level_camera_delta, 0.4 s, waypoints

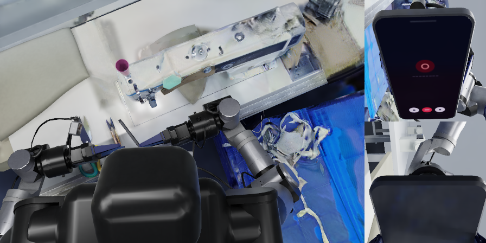R -125 1053 54, -92 -4 -40, 3 -100 1, 74. L -197 1049 54, 96 5 29, 5 -100 3, 95. Camera 1226, 0 99 12, 100 0 0

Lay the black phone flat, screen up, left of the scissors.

R500500500500500500459 L545503514499500499501
